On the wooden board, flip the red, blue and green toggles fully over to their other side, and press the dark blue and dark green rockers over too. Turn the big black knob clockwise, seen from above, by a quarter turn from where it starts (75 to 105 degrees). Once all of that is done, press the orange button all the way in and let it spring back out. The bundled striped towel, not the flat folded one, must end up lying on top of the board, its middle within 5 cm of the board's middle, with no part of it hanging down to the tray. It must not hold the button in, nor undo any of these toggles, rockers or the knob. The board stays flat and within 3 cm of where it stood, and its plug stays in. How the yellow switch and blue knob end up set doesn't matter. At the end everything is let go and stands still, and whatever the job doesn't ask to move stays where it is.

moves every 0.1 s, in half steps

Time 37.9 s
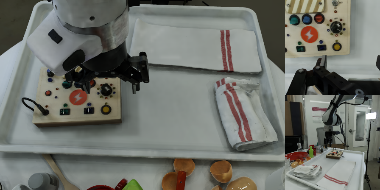C562 R489606308502600498600498501087e512471402

R577466526501494502500
R579466525501494502500
R589466524503492500500
R572468525503494500500
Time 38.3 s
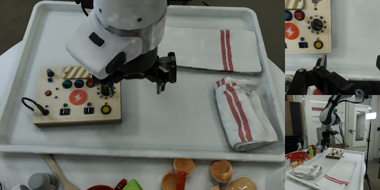C562 R501606308502600498600498505087e516470402

R573468524501494502500
R577468526503494503500
R589470524503492503500
R570468524501494502500
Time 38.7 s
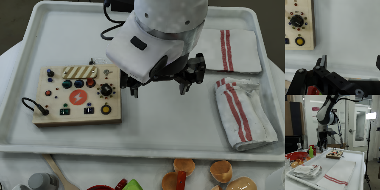C562 R512606307501600498600499509087e521470402

R573470524503494500500
R575472523503494500500
R584474521503492500500
R565474521503494503500
